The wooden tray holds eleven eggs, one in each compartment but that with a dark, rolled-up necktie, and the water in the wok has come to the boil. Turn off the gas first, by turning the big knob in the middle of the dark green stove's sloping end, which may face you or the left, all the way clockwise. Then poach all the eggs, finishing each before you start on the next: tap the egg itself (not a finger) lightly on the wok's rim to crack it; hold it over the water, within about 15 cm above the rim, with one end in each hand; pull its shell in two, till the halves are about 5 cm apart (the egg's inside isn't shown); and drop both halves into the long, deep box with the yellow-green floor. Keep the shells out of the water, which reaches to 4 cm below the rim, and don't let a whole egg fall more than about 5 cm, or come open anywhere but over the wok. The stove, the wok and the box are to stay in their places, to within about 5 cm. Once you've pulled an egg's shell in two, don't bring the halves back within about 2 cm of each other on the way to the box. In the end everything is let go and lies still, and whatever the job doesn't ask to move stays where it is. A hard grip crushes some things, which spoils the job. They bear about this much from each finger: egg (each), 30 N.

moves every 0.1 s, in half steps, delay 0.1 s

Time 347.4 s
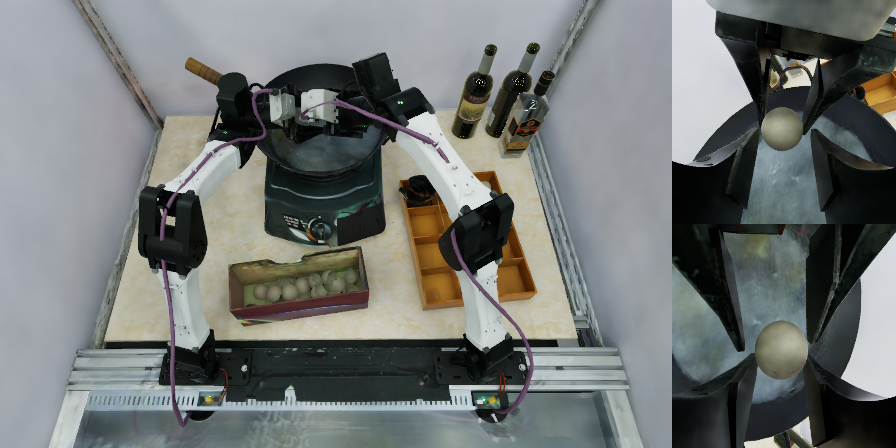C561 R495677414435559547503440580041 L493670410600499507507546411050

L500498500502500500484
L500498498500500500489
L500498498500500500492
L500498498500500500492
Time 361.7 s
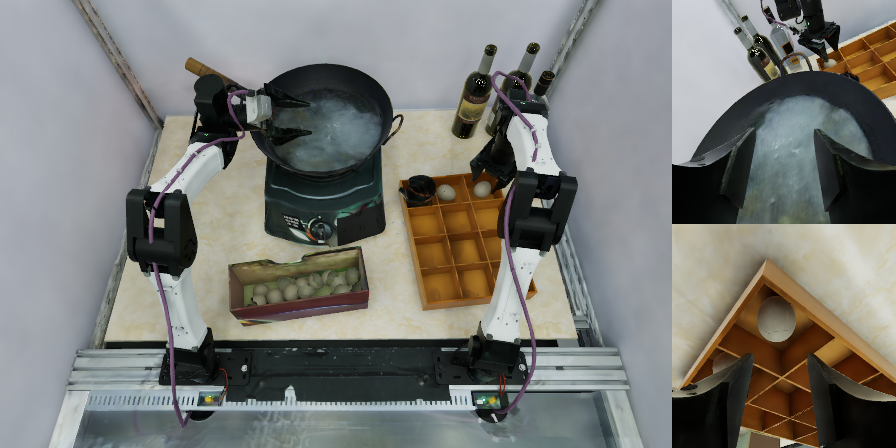C561 R591727400514598512570499429051 L482670409600499506506546412057

R500496502
R500496502
R500496502
R500496502
R500496502
R500496502
R500496502
R500496502
R500496502
R500496502
R500496502
R500496502
R497506504502496498500
R495518505502492498500
R495532505500490498500
R496544501498490500500
R495548495496490499500
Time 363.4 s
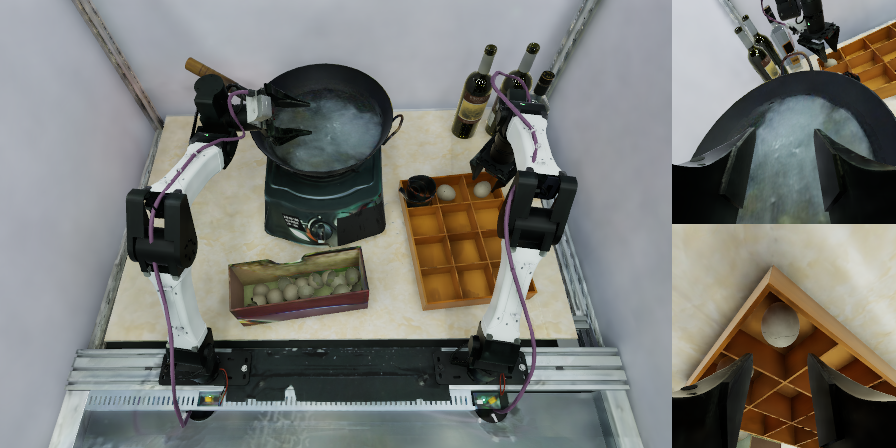C561 R592728401514598515571500429051 L482670410600499507506546412057

R495544493496492499500
R495542493496494499500
R495540493496494499500
R495540493496494499500
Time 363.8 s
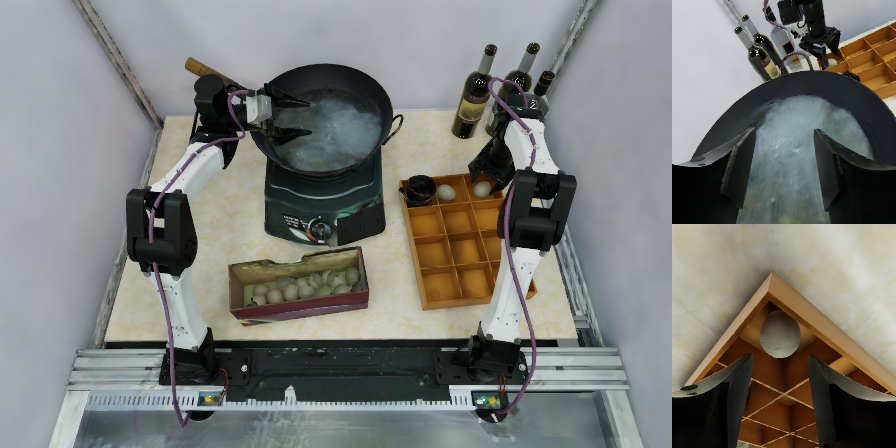C561 R592731402514598515572500430051 L482670410600499507506546412057

R493540491494494501500
R494542489494494501500
R494542489494494501500
R494538487494494501500
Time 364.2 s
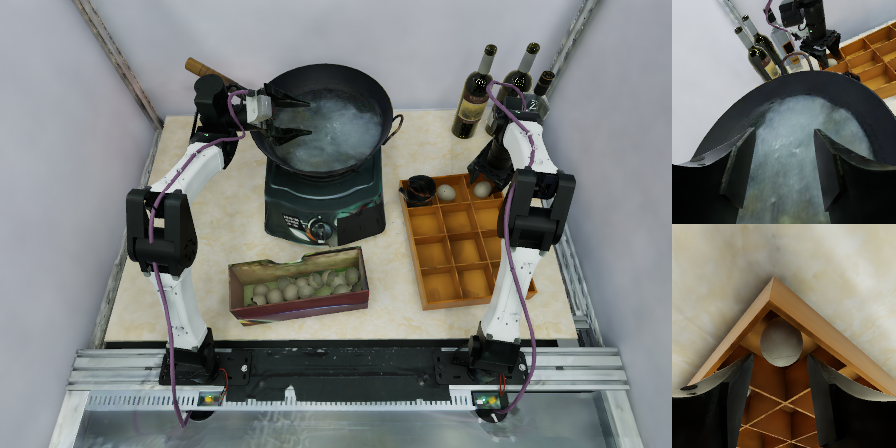C561 R592734402514598516572501430051 L482670410600499507506546412057

R494532489494494501500
R496526489494494501500
R494524489494494501500
R494524487494494501500
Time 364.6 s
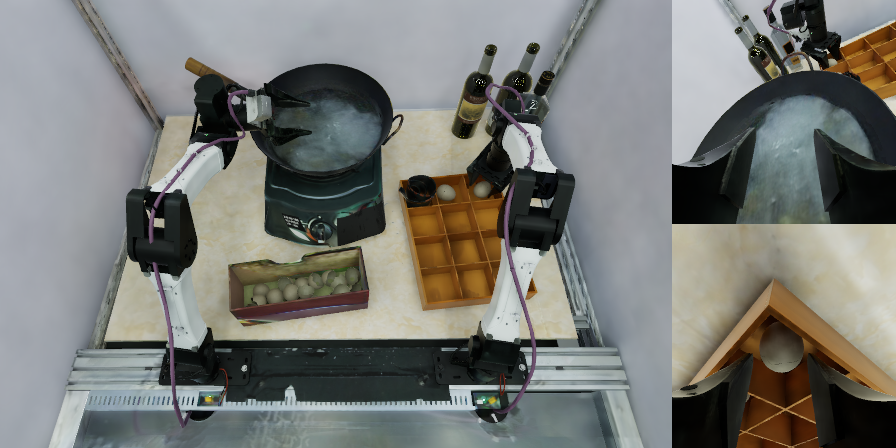C561 R592735402514598516572501430051 L482670410600499507506547412057

R494522487494494501500
R496520487494496499500
R495514491494496499500
R496506497
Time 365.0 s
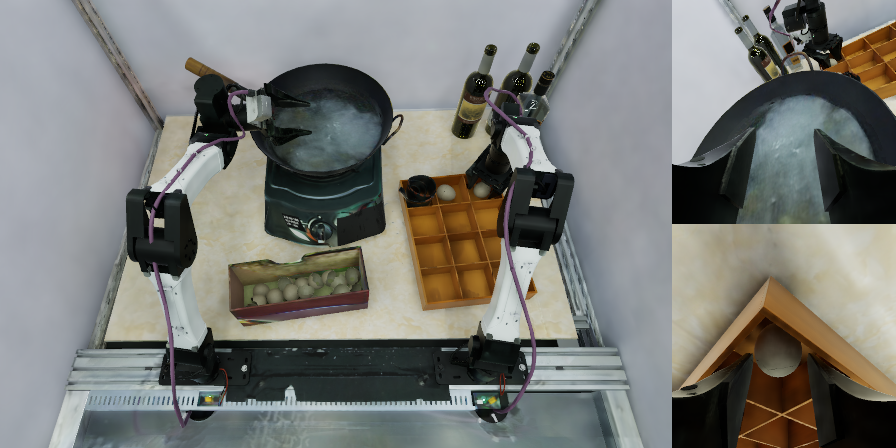C561 R591737401514598514573500432051 L482670410600499507506547412057

hold
hold
R502496498
R502496498
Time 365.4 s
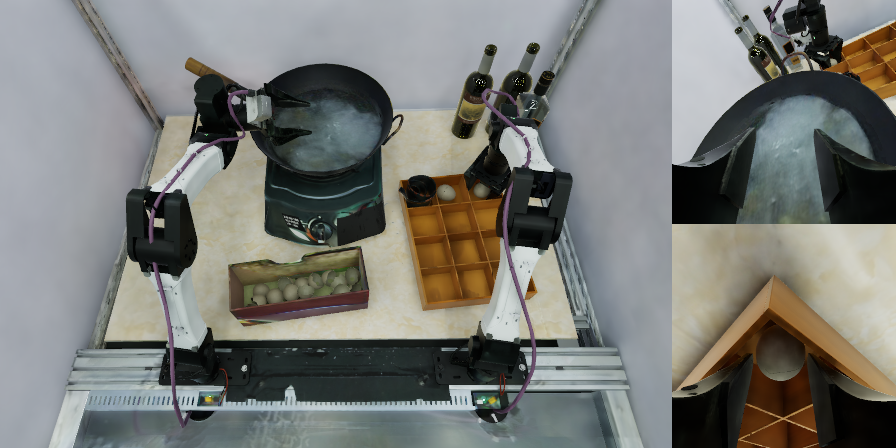C561 R591738401513598514574499433050 L482670410600499507506547412057

R503496496
R502496498
R502496498
R502496498
R502496500
R502496500
R502496500
R502496500
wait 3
